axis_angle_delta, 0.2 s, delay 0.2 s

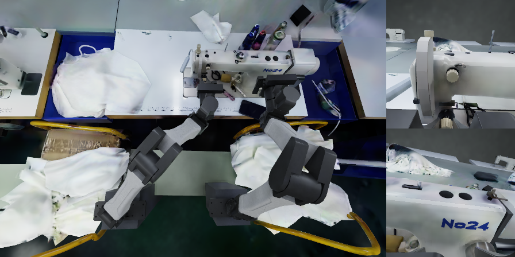R 534 -390 159, 98 -10 -16, -6 -98 19, 73. L 550 -117 126, 100 0 2, 0 -100 -1, 18. Camera 158 -27 756, 25 -6 -97, -1 -100 5

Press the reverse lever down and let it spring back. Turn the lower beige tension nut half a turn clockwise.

right position: -2.5 -6.9 -3.6; rotation: -0.91 -0.30 0.28 22.6
left position: -0.1 0.3 -0.3; rotation: 1.00 0.02 0.01 56.2; gripper: 0.6
